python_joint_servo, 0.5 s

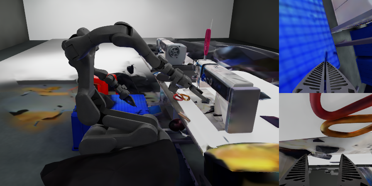R joints 34 -22 -141 -99 -34 -15 40, 760 -83 37, 81 2 -58, -3 100 -1, 102. L joints 149 25 -30 -115 -115 12 20, 250 493 -295, 64 9 -76, 77 -15 62, 1. Camera 518 -1419 529, -11 93 -34, 99 11 0
right.servo_j([0.589, -0.376, -2.465, -1.729, -0.602, -0.261, 0.707])
right.gripper.move(0.102)
left.servo_j([2.598, 0.435, -0.520, -2.006, -2.015, 0.207, 0.344])
left.gripper.move(0.001)

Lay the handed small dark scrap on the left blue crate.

right.servo_j([0.518, -0.323, -2.449, -1.611, -0.596, -0.234, 0.675])
right.gripper.move(0.104)
left.servo_j([2.531, 0.442, -0.454, -1.899, -1.969, 0.201, 0.284])
left.gripper.move(0.000)
